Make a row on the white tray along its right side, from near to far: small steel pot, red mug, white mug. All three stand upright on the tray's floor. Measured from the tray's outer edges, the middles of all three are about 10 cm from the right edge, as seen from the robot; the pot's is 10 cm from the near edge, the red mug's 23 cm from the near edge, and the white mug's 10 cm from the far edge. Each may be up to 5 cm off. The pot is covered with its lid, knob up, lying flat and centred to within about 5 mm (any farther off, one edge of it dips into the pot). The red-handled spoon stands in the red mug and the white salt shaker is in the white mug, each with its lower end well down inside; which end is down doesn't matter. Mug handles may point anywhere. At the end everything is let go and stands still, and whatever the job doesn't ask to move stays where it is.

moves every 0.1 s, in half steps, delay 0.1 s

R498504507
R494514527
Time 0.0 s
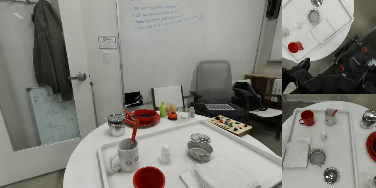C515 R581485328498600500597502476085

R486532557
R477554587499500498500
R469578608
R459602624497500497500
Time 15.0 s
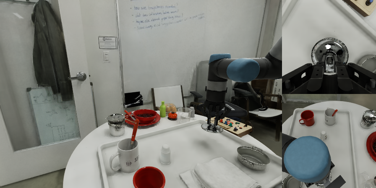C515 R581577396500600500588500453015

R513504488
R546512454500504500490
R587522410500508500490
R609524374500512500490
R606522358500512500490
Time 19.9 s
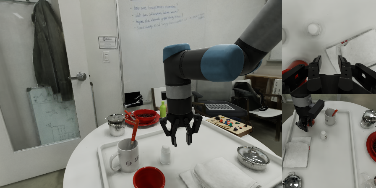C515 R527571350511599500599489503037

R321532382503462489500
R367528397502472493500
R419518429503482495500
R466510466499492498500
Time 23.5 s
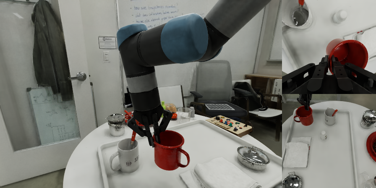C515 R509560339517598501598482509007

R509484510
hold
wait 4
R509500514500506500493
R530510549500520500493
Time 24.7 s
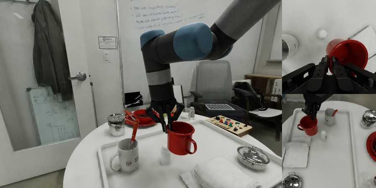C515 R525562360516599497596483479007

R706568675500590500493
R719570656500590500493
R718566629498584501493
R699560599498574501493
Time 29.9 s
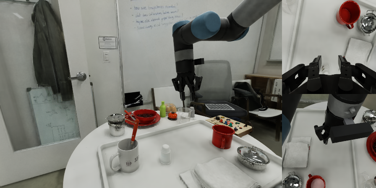C515 R543546393509599490565487425037

R286538439510472512500
R316536428507474510500
R371528442505482509500
R392526450504486507500
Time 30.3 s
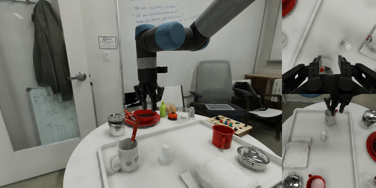C515 R502552381502600499579498439037

R475512487
R500508500
R502508499
R502508499
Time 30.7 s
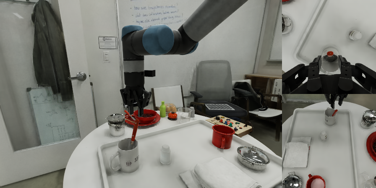C515 R493554377500600500581500441037

R502506499
R502504499
hold
hold
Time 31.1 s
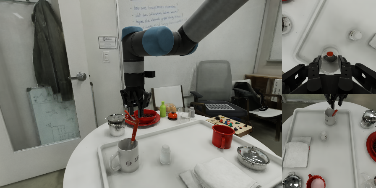C515 R493554377500600500581500441037

hold
R501512502
R501520502
R503528501
R502528499
R502530499
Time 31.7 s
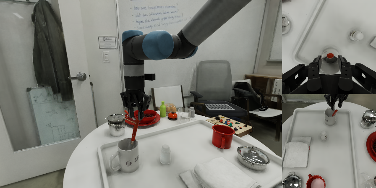C515 R493558378500600500581500441037

R500528500
R502528499500498500495
R502528499500498500495
R501526497500500500493
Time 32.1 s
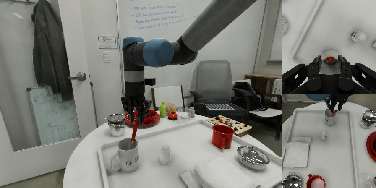C515 R494563378500600500581500442035

R499524498
R499514498500500500468
R499506498500500500470
R501500497500500500471
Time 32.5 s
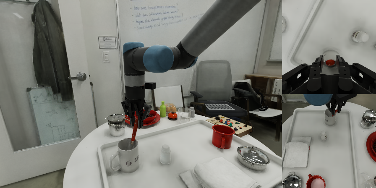C515 R494566378500600500581500442023

R499498498500500500484
R499498498500500500484
R499498498500500500484
R503484501
R503470503
R507432508
R509404514
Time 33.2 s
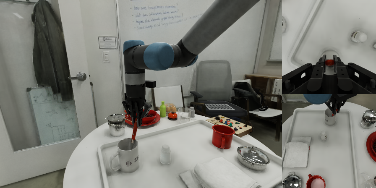C515 R494563378500600500581500442016

R510382518
R508382518
R526388517500506500490
R547396517500512500490
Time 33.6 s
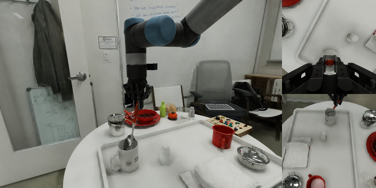C515 R496545380500600500581500441016

R557418514500516500490
R550434514503514501490
R530462508503508501490
R513480502
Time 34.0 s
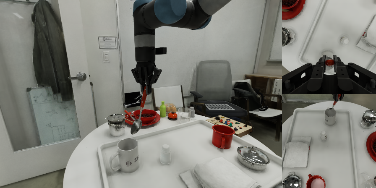C515 R505532382500600499576499435016

R500492500
R500492500
R500492500
R500494500
R500496500
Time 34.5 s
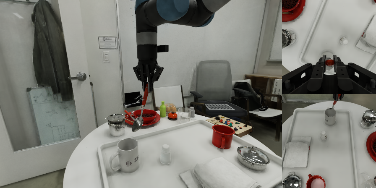C515 R506531383500600500576500434016

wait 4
R521502514500504500490
R581508546502510499490
R668518582503520497490
R750528602505530494490
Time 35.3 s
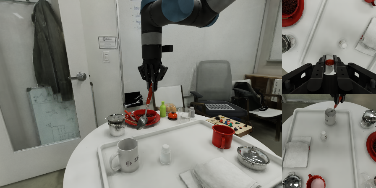C515 R515531387500600501573500431016

R804534595506536494490
R706524555505524496490
R714524534505524494490
R733526515502528493490
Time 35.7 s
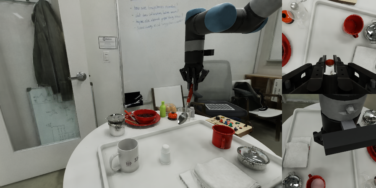C515 R559536402504600504559501419016

R705522511503524495490
R672516492503520495490
R648516483503518495490
R649516481501518496490
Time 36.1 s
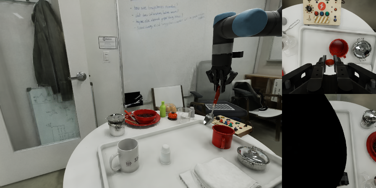C515 R594540403508600505546500411016

R566508490499508498490
R516502497
hold
hold
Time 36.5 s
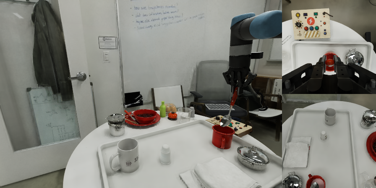C515 R608541401510599504541500409016

hold
R500510500
R500520500
R500528500
R499530498
R499532498
R499532498
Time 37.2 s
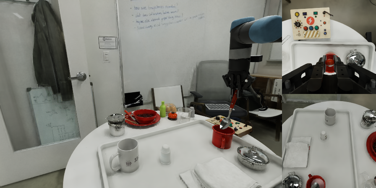C515 R608545401510599505541500409016

R497534499
R497532497
R497534497
R497532497
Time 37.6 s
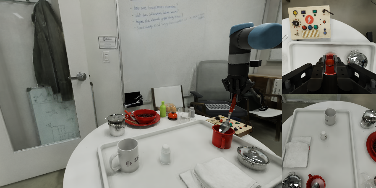C515 R608550401510599505541500409016

R495534497
R494532495
R494534495
R494532495
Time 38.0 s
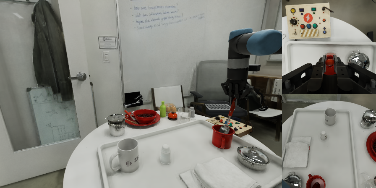C515 R607555401510599505541500409016

R492534496
R492532496
R494534495
R494532495
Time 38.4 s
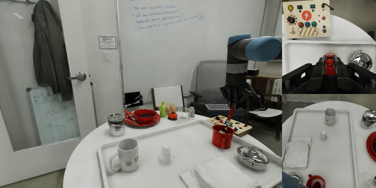C515 R606559400510599505541500409016

R494528495
R494520495
R497514497500500500524
R499508496500500500524
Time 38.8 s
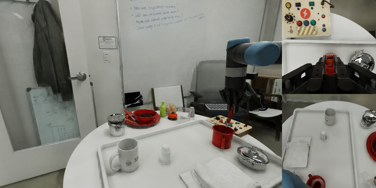C515 R606563400510599505541500409016

R499506498498500501524
R499506496498500501517
R499504498498500501505
hold
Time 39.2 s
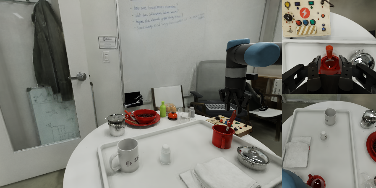C515 R605563400510599504541500409040

R500480500
R500460500
R501440502
R499434503
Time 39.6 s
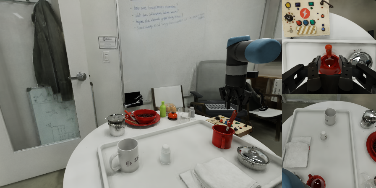C515 R605560399510599504541499409040

R499454503
R501478502
R501496502
R501496502
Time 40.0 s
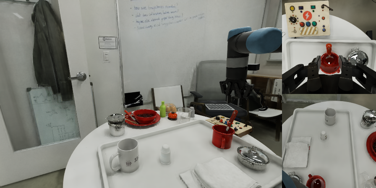C515 R605553400510599504541499409040

R501496502
R501496502
hold
R482500503500496500500
R435508506501482502500
R363520505499464503500
R294534497497446503500
R240544479493432504500
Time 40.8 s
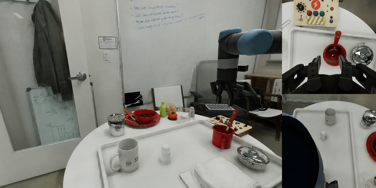C515 R590555400508600505554500416040

R207554449493424504500
R197558415491420505500
R306540435495448504500
R316540419495450504500
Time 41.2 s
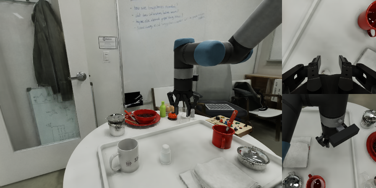C515 R539563391503600503586499448040

R311544398495448504500
R268554361494434502500
R326544378494448502500
R392530416496468501500
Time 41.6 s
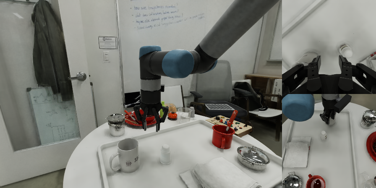C515 R504570372500600501598500480040

R454516460498486501500
R490508488
R499506498
R499506498
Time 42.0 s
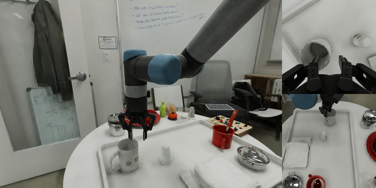C515 R495572365500600500599500490040

R499506498
hold
hold
hold
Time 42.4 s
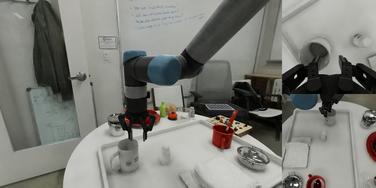C515 R495573365500600500600500490040

hold
R499508498
R497518499
R497524499500500500493
R499526498500500500493
R501524497500500500490
R501526497
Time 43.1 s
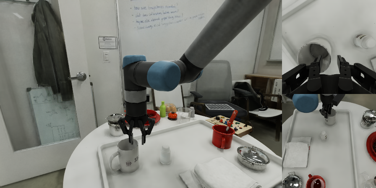C515 R494577365500600500600500490033

R501526497499500498494
R501528497
R501524497500500500495
R500520500
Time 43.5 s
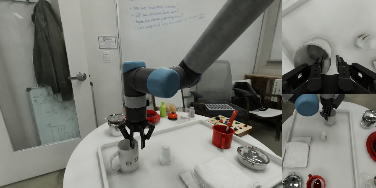C515 R494582364500600500600500490027

R502512499500500500473
R502506499498500501475
R502500499500502500476
R502500499500502500490
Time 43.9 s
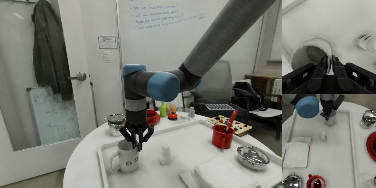C515 R494584364500600500600500491008

R502500499499500498494
R502498499498500501494
R502486499500500500494
R502472499
